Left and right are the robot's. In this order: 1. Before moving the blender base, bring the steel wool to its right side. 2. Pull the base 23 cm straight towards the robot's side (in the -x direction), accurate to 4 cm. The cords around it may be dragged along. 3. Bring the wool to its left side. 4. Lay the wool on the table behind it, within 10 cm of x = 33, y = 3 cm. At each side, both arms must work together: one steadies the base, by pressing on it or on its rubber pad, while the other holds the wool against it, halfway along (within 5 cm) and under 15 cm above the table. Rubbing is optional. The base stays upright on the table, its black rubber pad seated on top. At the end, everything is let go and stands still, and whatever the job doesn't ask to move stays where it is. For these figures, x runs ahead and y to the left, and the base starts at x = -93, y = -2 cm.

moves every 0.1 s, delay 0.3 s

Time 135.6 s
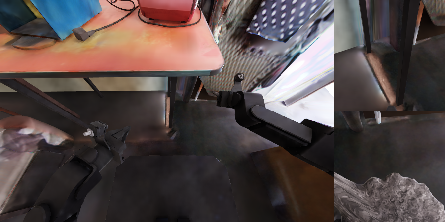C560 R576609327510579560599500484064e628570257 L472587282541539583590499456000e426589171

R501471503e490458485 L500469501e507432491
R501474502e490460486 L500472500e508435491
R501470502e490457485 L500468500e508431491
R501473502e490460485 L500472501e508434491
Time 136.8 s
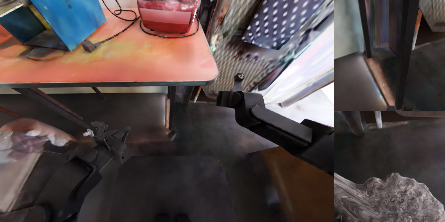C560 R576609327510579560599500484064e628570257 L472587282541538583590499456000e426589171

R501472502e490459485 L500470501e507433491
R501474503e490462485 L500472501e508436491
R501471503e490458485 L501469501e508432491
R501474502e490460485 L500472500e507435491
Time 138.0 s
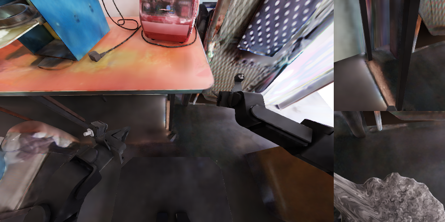C560 R576609327510579560599500483064e628570257 L472587282541538583590499456000e426589171

R501474502e490460485 L500472500e508434491
R501469503e490456485 L500467501e508430491
R501472502e490459485 L500470501e508433491
R501475503e490462485 L500472501e508436491
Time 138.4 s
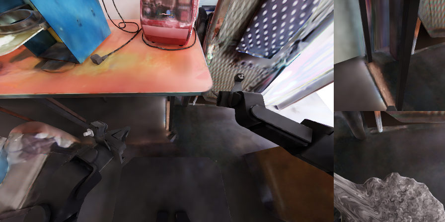C560 R576609327510579560599500484064e628570257 L472587282541538583590499456000e426589171

R501471503e490458485 L500469501e508432491
R501474501e490460485 L500472500e508435491
R501471502e490457485 L500468501e508431491
R501473502e490460485 L499472501e507434491
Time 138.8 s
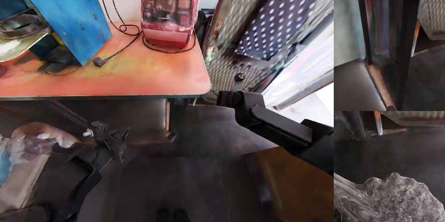C560 R576609327510579560599500484064e628570257 L472587282541538583590499456000e426589171

R501469502e490456485 L500467501e508430491
R501472502e490459485 L500470500e508433491
R501475503e490462485 L500473501e508436491
R501471503e490458485 L500469501e508432491
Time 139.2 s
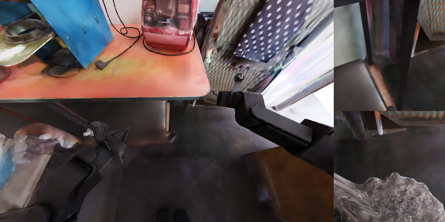C560 R576609327510580560599500484064e628570257 L472587282541538583590499456000e426589171

R501474502e490460485 L500472500e508435491
R501470502e490457485 L500468501e508431491
R501474502e490460485 L499472501e507434491
R501469503e490456485 L500467501e508430491
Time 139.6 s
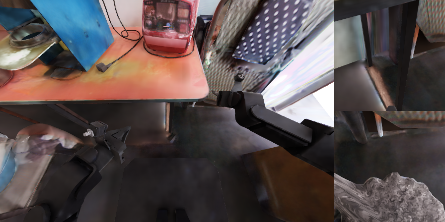C560 R576609327510579560599500484064e628570257 L472587282541538583590499456000e426589171

R501472502e490459485 L500471500e508433491
R501475503e490462485 L500472501e508436491
R501471503e490458485 L500469501e508432491
R501474502e490460485 L500472500e508435491
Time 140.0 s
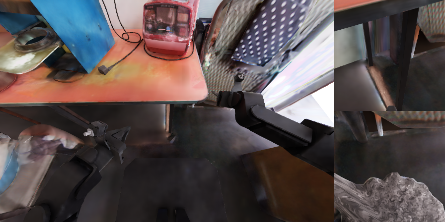C560 R576609327510580560599500484064e628570257 L472587282541539583590499456000e426589171

R501471502e490457485 L500468501e508431491
R501474502e490460485 L500472501e508434491
R501469502e490456485 L500467501e508430491
R501472502e490459485 L500470501e508433491
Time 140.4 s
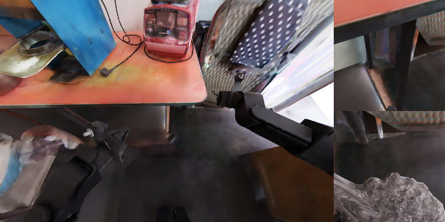C560 R576609327510579560599500484064e628570257 L472587282541538583590499456000e426589171

R501474503e490462485 L500473501e508436491
R501471503e490458485 L500469501e508432491
R501474502e490460485 L500472500e507435491
R501470502e490457485 L500468501e508431491
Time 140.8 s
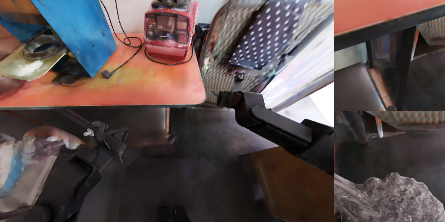C560 R576609327510579560599500483064e628570257 L472587282541538583590499456000e426589171

R501474502e490460485 L500472500e508434491
R501469503e490456485 L500467501e508430491
R501473502e490459485 L500471501e508433491
R501475503e490462485 L500472501e508436491
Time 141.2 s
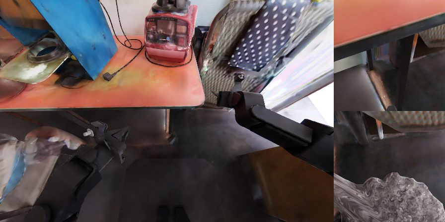C560 R576609327510579560599500484064e628570257 L472587282541538583590499456000e426589171

R501471503e490458485 L500469501e508432491
R501474502e490461485 L500472500e508435491
R501471502e490457485 L500468501e508431491
R501473502e490460485 L500472500e507434491
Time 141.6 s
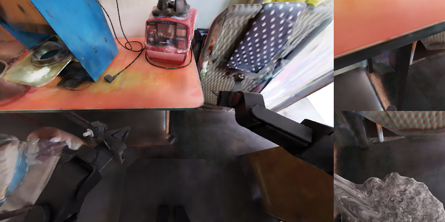C560 R576609327510579560599500484064e628570257 L472587282541538583590499456000e426589171

R501469502e490456485 L500467501e508430491
R501472502e490459485 L500471500e508433491
R501475503e490462485 L500473501e508436491
R501471503e490458485 L500469501e508432491
